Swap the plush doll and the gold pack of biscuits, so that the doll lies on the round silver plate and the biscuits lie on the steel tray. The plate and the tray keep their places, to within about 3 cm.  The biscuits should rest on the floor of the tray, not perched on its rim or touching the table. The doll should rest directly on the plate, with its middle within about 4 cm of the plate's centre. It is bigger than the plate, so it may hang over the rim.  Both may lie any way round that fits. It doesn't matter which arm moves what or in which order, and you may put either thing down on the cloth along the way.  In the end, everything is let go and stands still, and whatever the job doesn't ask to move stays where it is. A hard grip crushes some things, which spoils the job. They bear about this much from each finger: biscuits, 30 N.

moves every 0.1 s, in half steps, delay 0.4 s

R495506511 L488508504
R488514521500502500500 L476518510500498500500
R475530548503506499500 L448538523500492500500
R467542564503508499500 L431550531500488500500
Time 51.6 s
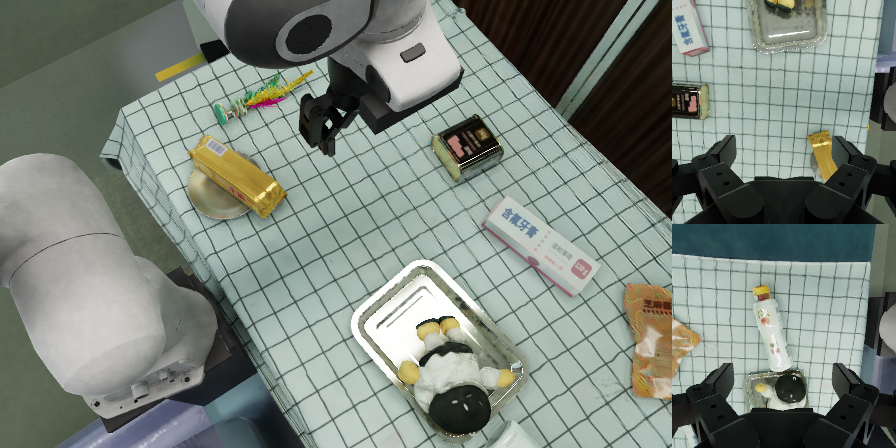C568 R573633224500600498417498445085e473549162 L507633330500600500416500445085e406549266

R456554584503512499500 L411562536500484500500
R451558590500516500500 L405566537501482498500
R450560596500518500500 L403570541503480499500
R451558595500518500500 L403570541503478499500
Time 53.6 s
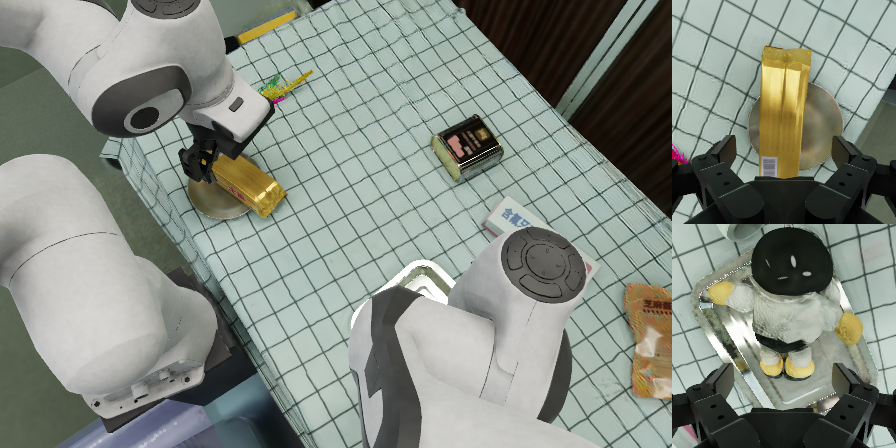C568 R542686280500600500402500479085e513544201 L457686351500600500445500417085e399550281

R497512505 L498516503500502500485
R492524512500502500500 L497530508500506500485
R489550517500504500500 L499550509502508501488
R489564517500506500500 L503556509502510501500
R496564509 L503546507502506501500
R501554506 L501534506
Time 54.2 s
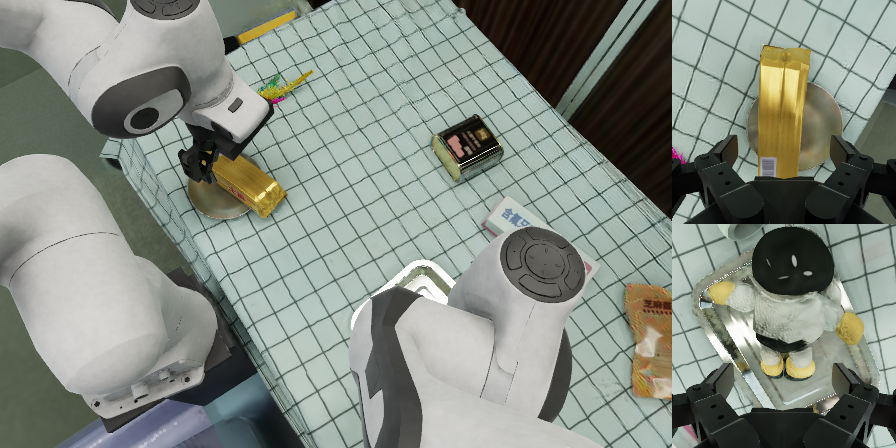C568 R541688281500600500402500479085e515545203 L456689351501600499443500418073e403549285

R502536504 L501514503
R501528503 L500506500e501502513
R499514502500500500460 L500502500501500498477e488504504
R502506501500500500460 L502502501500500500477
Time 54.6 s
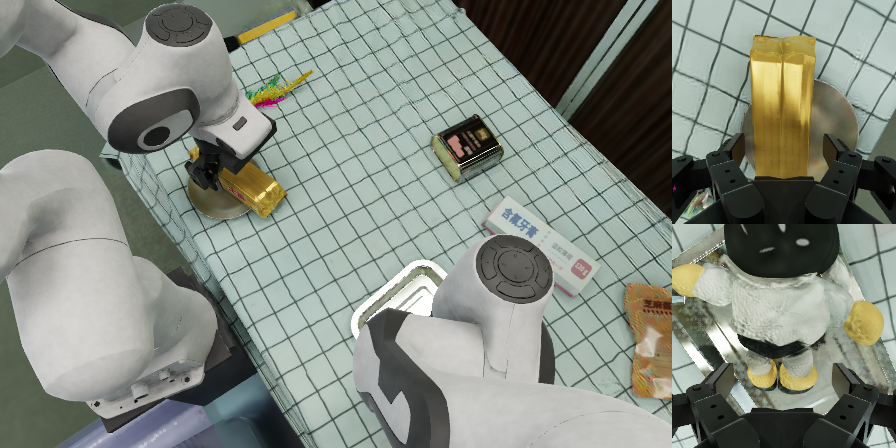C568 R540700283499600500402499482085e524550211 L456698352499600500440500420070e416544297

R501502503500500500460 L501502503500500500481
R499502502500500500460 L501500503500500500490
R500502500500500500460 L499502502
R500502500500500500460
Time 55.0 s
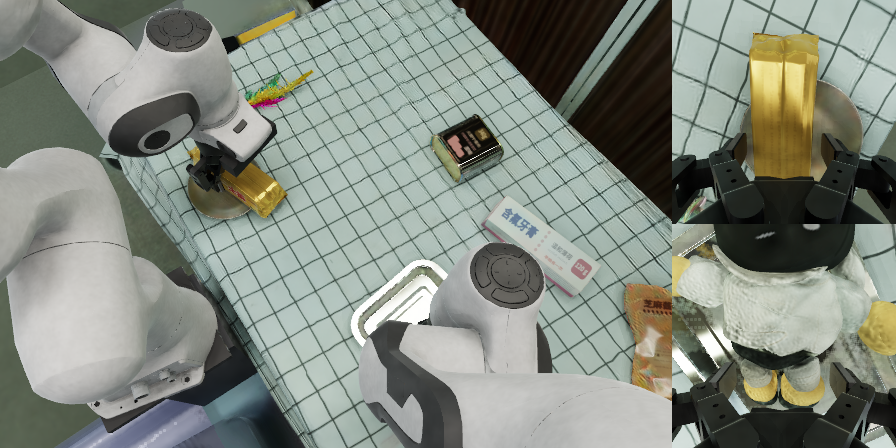C568 R540704283500600500402500482072e527552214 L456699352500600500440500420058e418544300

R500502500500500500460
hold
hold
R500484500 L500486500
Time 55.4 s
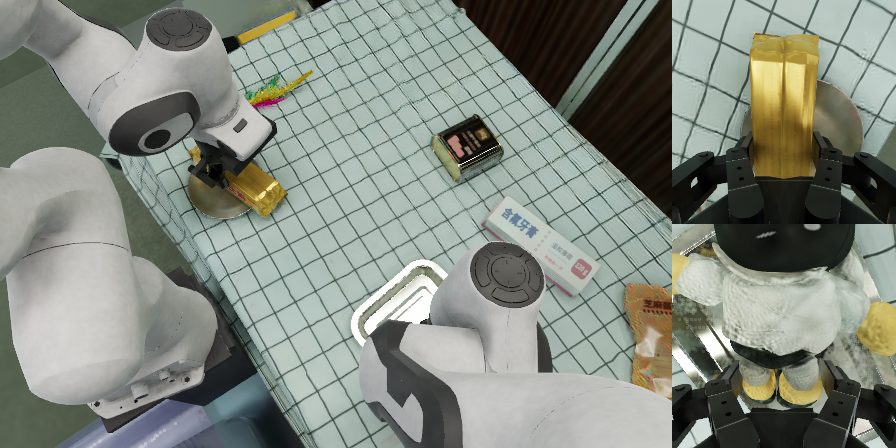C568 R540704283500600500402500482067e527552214 L456699352500600500440500420048e418544300

R500466500 L500470500
R501422498 L502434501
R501392496 L503412499
R520392492 L524416492
R537410488 L545434487
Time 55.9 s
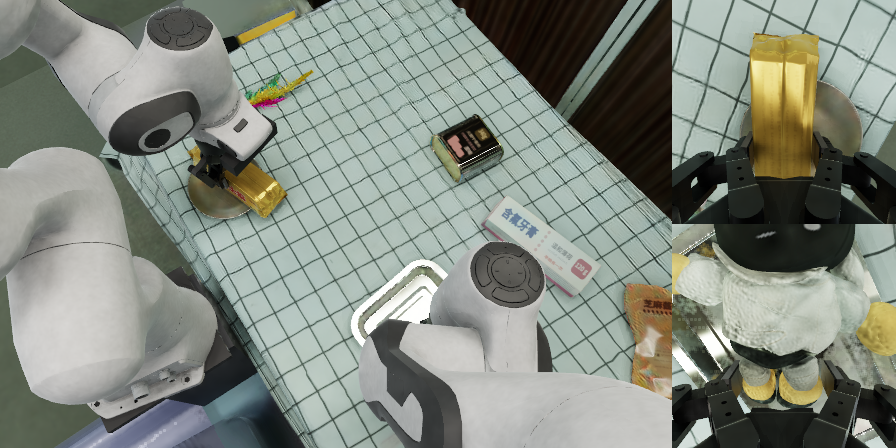C568 R540702284499600500402500482067e524550211 L457697352500600500440500420048e411547295

R549456487 L551468489
R546484490 L542486495
R521502495 L517498500e498500521
R506500499 L506500502e495502511
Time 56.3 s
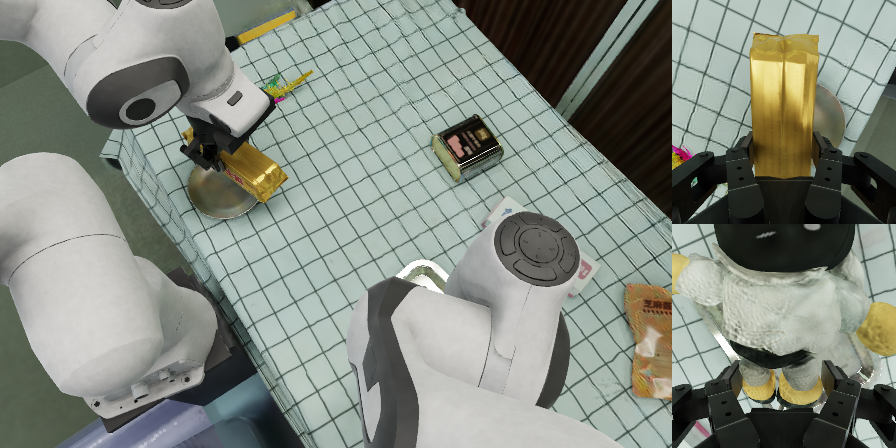C568 R544682283500600500402500482067e513544201 L461682351501600500440500420048e393554280

R499496502 L499498504
R497496501
R498496499
R498496499
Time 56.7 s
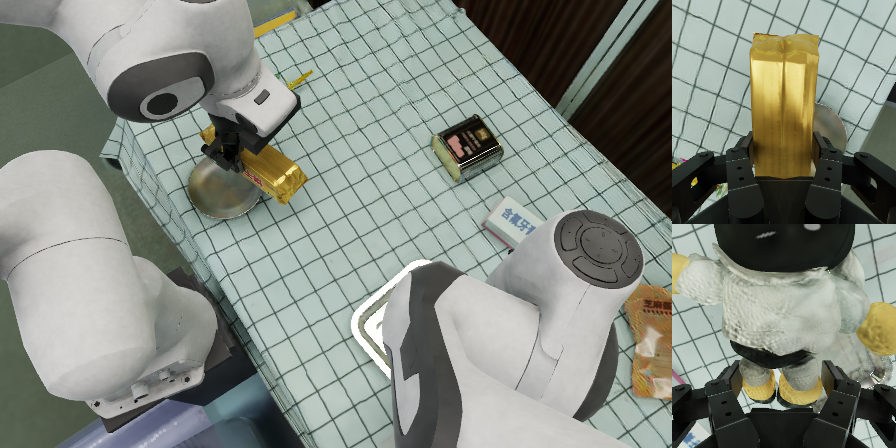C568 R550680282499600500402499482067e512544199 L466680350500600499440500420048e392554282

R499496497
hold
hold
hold
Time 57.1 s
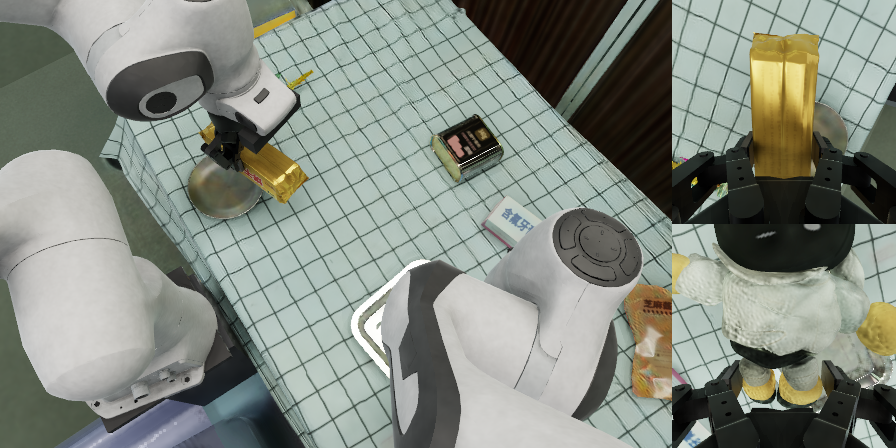C568 R550680282500600500402500482067e512544199 L466680350500600500440500420048e392554283

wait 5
R516498498 L516498494
R534496496500502500490 L531498490
R574490490500508500490 L565496479500504500500
R601490486500510500490 L586496473
R624488484500512500490 L609496467499506502500
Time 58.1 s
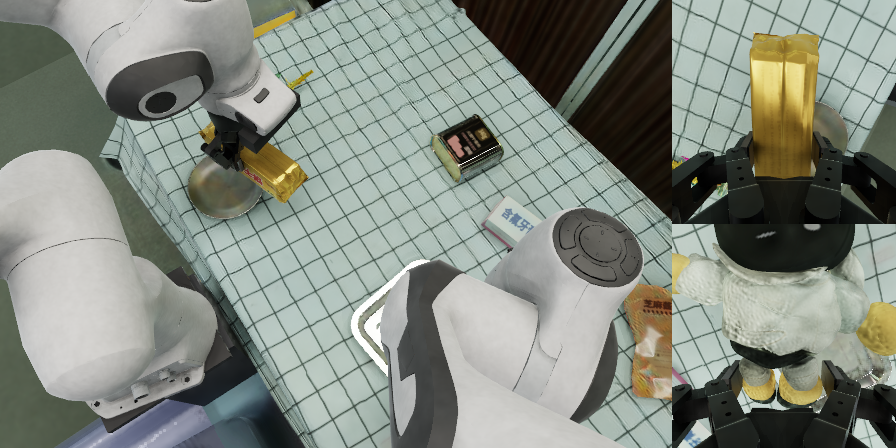C568 R550679282500600500402500482067e512544199 L466680350500600500440500420048e392554284

R628488485499516502490 L618496464499506502500
R623486486497514501490 L618496454499506502500
R613488486498510499490 L610496444500508500500
R578492492500506500490 L598496426500508500500
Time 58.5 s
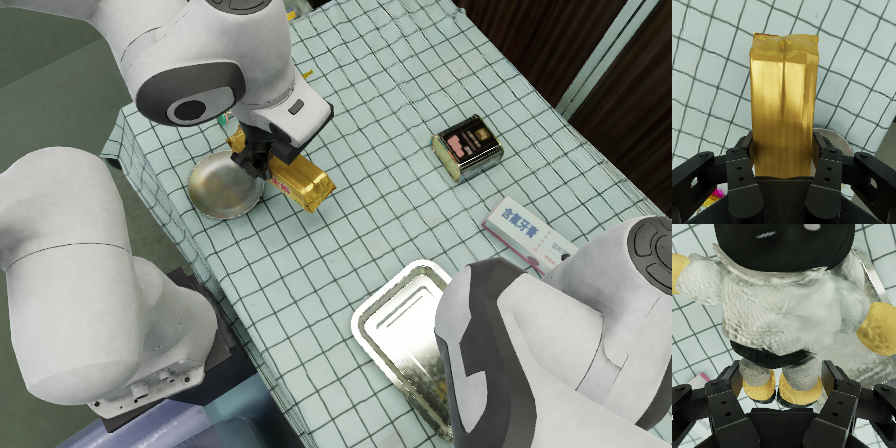C568 R569677278500600501401500489067e517544199 L483679344500600500437500422048e399551292

R549496495 L590498416500508500500
R520500499 L577500403500508500500
R508502503 L572502399500508500500
R500504500 L565502396500508500500
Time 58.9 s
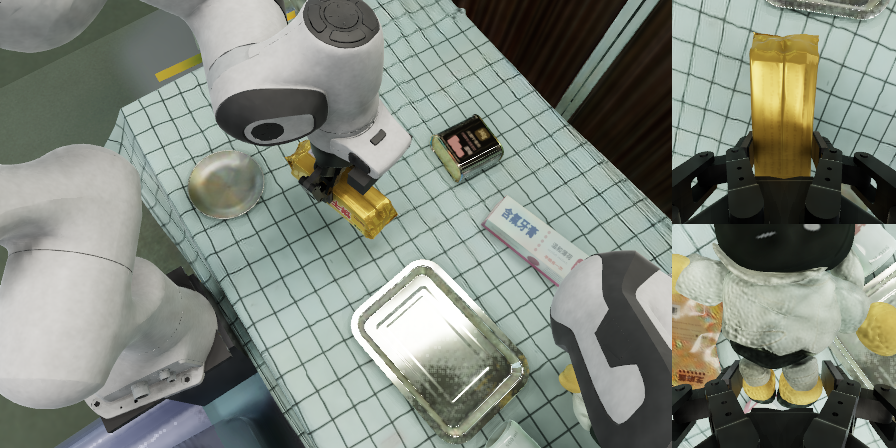C568 R592674275500600500400500498067e526547200 L506678332500600500433500426048e415545301

L567502396499508502500
L569502394499506502500
L569504394500506500500
L563524403500506500500
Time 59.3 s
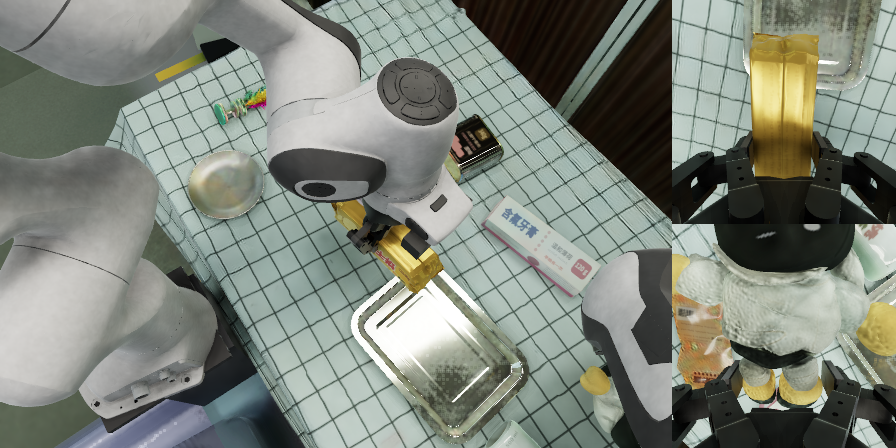C568 R594673275499600500400499498067e528547200 L520677311500600500428500431048e428543301

L556544410
L541580439
L530596460500502500500
L513588487
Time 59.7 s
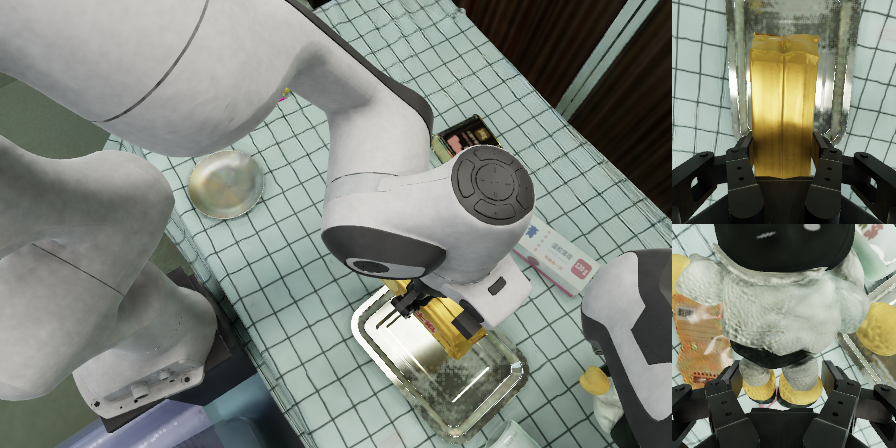C568 R594674275499600500400499498067e528547200 L534678289500600500424500435048e444543293

L508566496
L506538499
L502528504
L502516504
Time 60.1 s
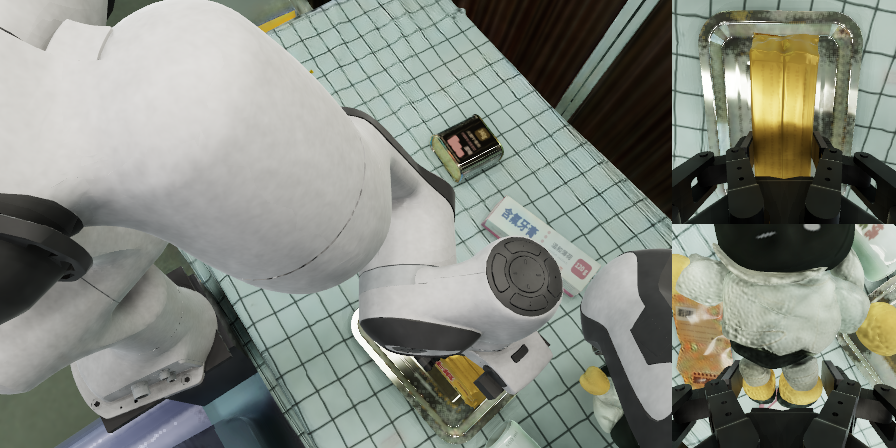C568 R594674275499600500400499498067e528547200 L539696280499600501423500436048e462546280

L502506501
hold
hold
L501502503500500500522
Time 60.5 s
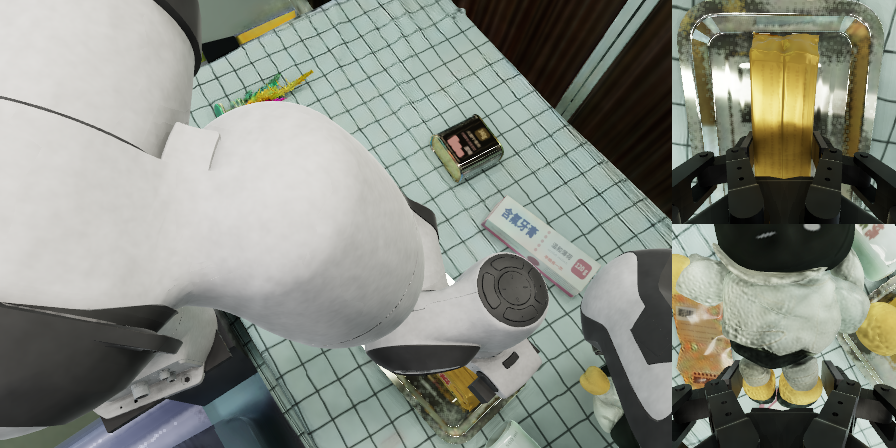C568 R594674275500600500400500498067e528547200 L540701279499600500423499436048e469549275

L501500503500500500522
L500500500500500500520
L498500499500500500511
L498486499
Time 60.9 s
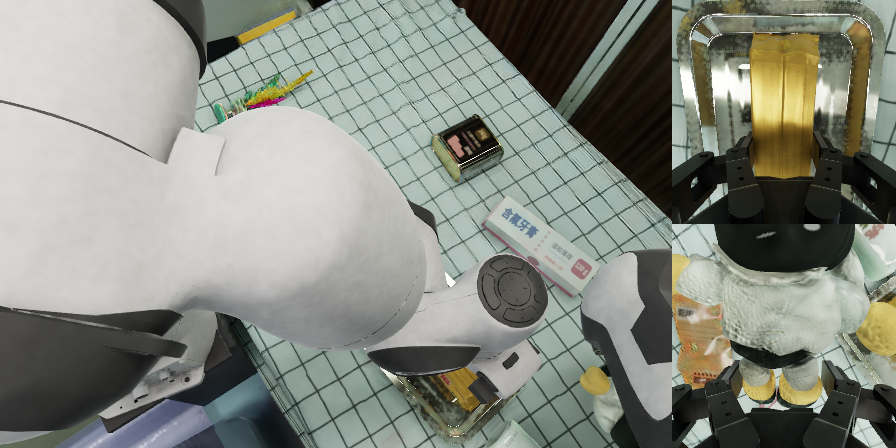C568 R594674275500600500400500498067e528547200 L540701280499600500423499436050e470549275

L499472502
L494436508500498500500
L487414515
R486500510 L463412545500488500515
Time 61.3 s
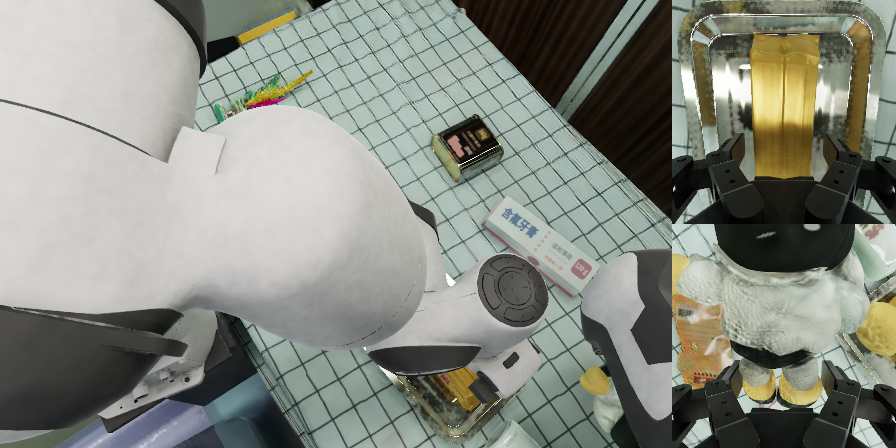C568 R594674275500600500400500498067e528547200 L540701280500600500423500436070e467548277

R473500518 L445426571502478501515
R442502536 L429460595502474501512
R422502544 L427474598503472499500
R400500556498498499490 L426492600501468498500
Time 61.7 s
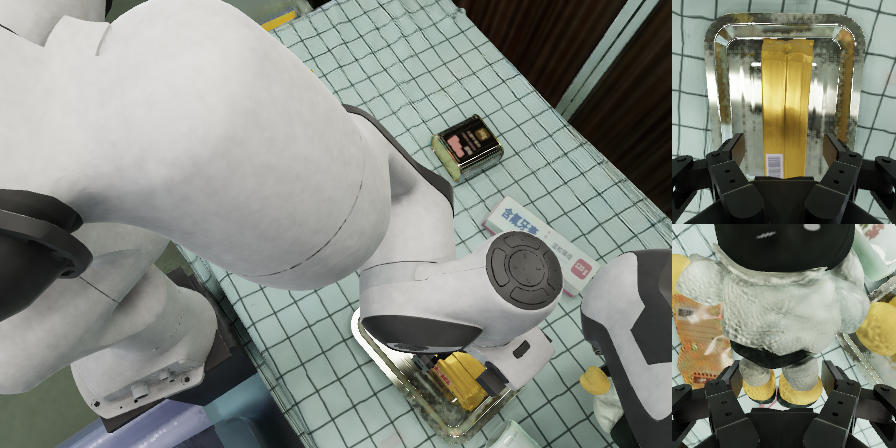C568 R594674275500600500400500498067e528547201 L538686283500600499426499432073e454544286

R394500561 L425494601501466498500
R393500563500496500490 L425494601500464500500
R396502562 L426494600502462501500
R397502563500496500490 L427494598502458501500
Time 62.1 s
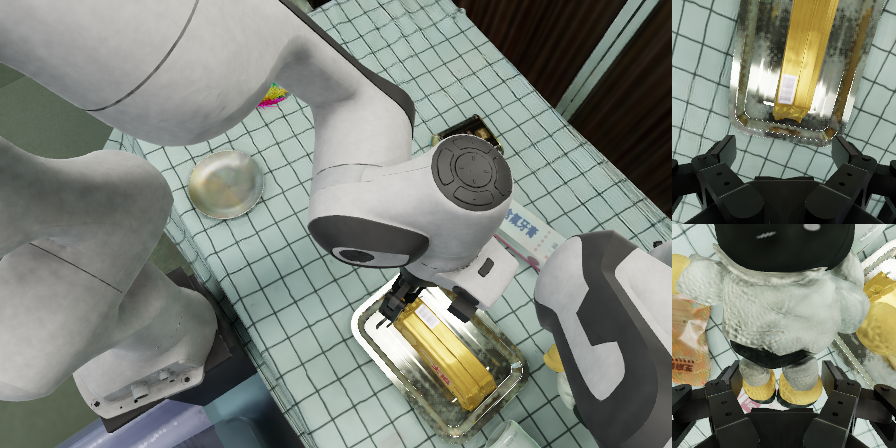C568 R579674285499600500400499497066e525547203 L523679303500600500443500418085e433543299

R395504567 L426496600500456500500
R396504565500496500490 L426496600500456500500
R397502563 L426496600500456500500e473504472
R397502563500496500490 L421492592502456501500
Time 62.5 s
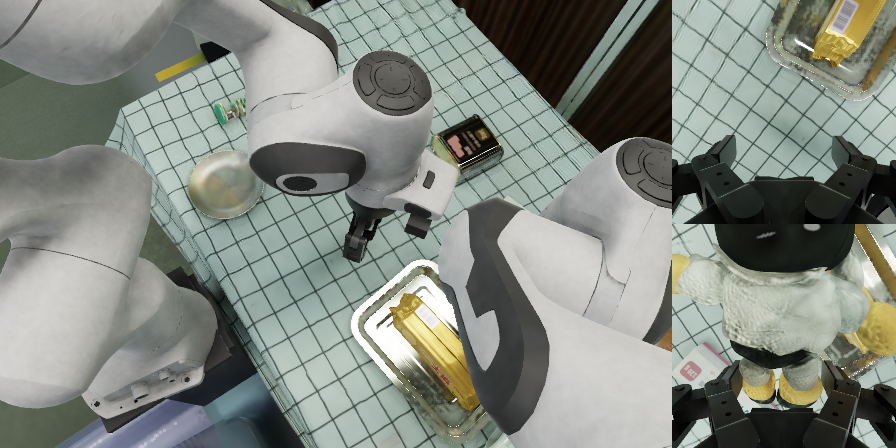C568 R556675299500600500400500494067e521547207 L508678324500600500469500405085e418544300

R396502565498494499490 L417488588502454501500
R396502565 L405484576500454500500
R396502565498496499490 L400480570500454500500
R396500565500494500490 L389476553500454500500
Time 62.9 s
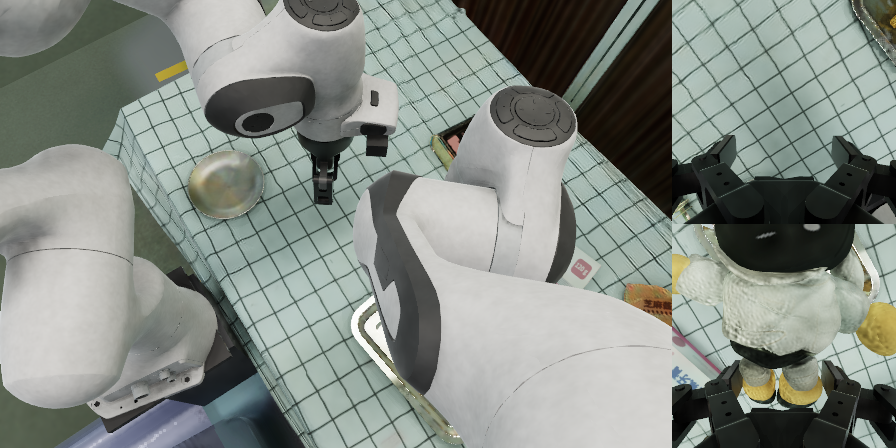C568 R534675312500600501400500491066e520550213 L492677345500600500503500400085e410546295

R398502566499494502490 L387474542502454501500
R398502566 L383472530502456501500
R397502568498496499490 L382470525500456500500
R397500568 L383470523499458502500
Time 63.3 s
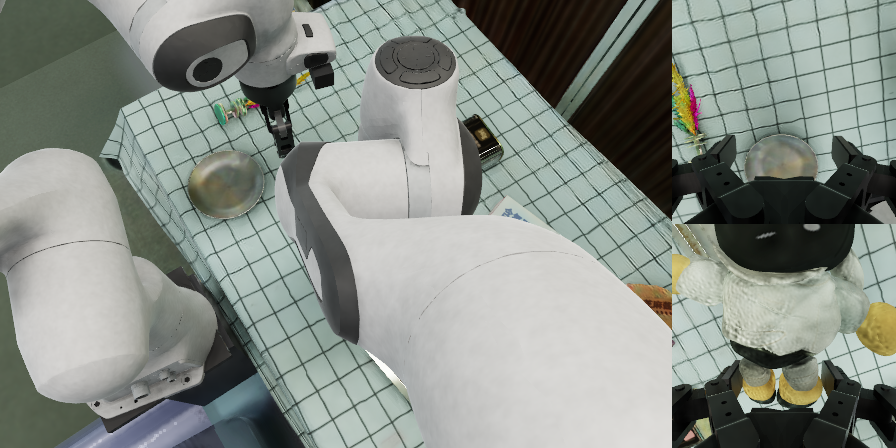C568 R512676326500600501401500487066e519555223 L471673360501600500538499407085e403548285

R398500566498496499490 L382468525499460502500
R399500567 L384470526499460502500
R398502569498496499490 L383470523500462500500
R395502570 L382470525500466500500
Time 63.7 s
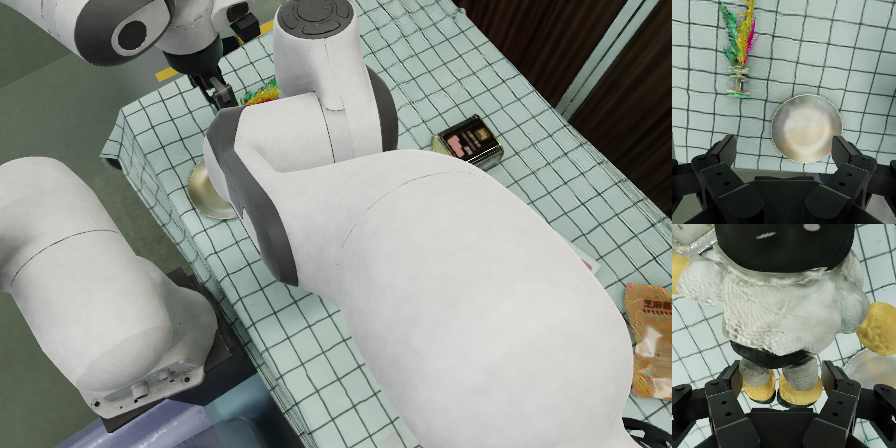C568 R489677340500600501401500484066e515563235 L447667366501600500566499425085e397553271

R397504568498496499490 L382470525500468500500
R410526562 L384470526499470502500e518490498
R419548559499498502490 L384472526499474502500e522484510
R446582541 L395474524499480502500
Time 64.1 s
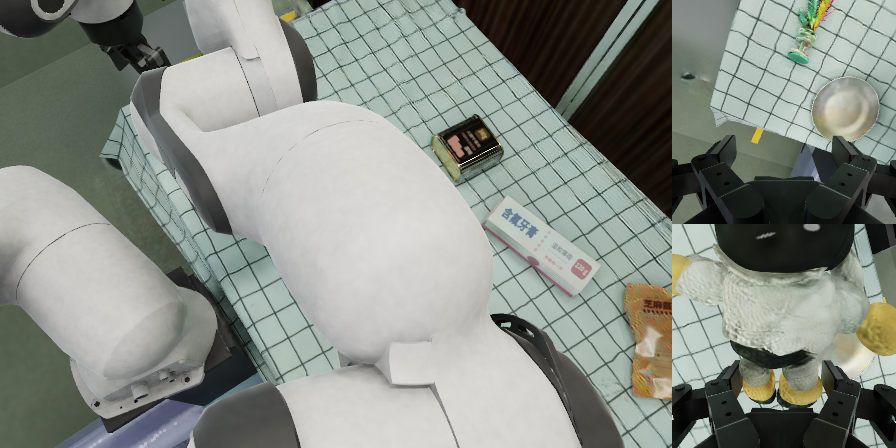C568 R467678353500600500402500481066e506576247 L422660371501600500585499447085e397555262

R469596528 L406476521498486499500
R495580511e475552512 L435484514498494499500
R500558507e481532507 L456490512
R497528501 L487498506
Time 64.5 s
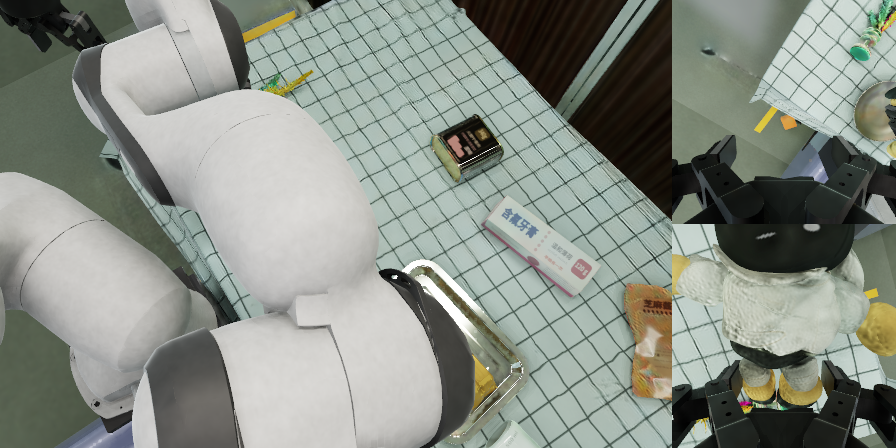C568 R449688364500600500402500479066e495593256 L398654376500600501593500465085e400554261

R497520501 L496502502
R501510503
R502504501
hold
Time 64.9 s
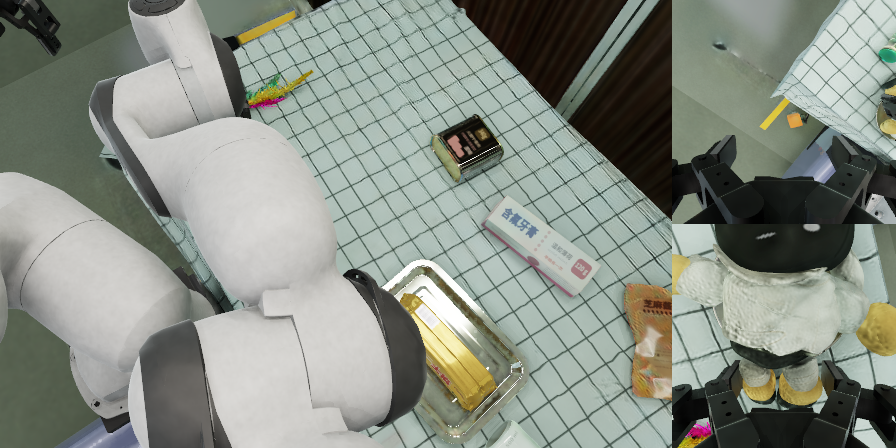C568 R449703365500600500402500479066e491603259 L388651378500600500594500467085e400553263

hold
hold
hold
hold
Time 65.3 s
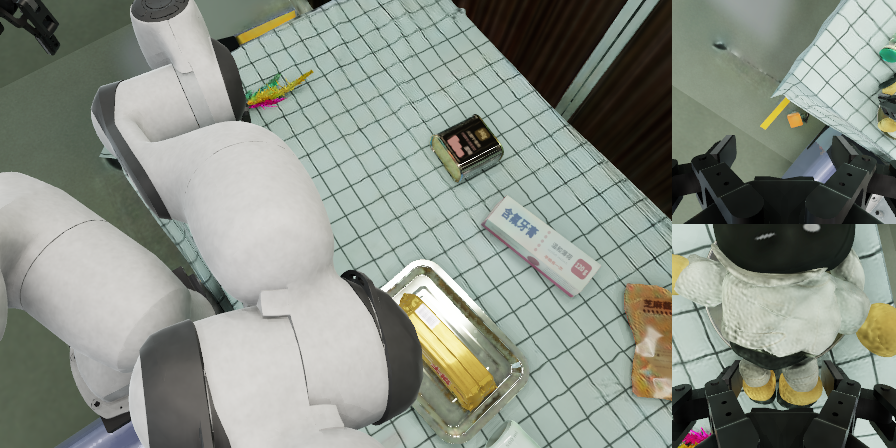C568 R449704365500600500402500479066e490604259 L389652378500600500594500467085e400553264

hold
R500500500500500500519
R500498500500500500519
R501498498500500500519
R500496500500500500512
R501482503
R501470503
R500442500
